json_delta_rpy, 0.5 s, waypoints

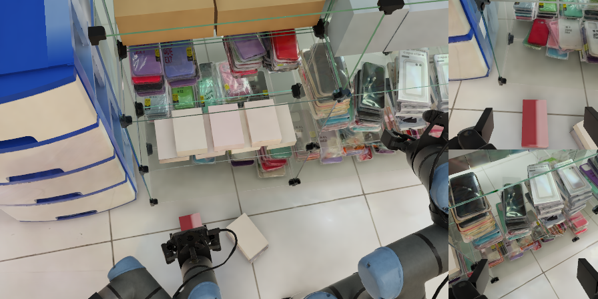R 317 -504 663, 60 -29 -75, -44 -90 0, 88. L 259 6 335, 68 6 -73, 9 -100 1, 88. Camera -3 -5 1527, 38 -10 -92, -16 -99 4

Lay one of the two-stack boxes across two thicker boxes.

{"right": {"position": {"x": -0.1, "y": -0.1, "z": 0.2}}, "left": {"position": {"x": -13.0, "y": -141.9, "z": -115.7}, "rotation": {"roll": -4.4, "pitch": 12.7, "yaw": 9.8}}}
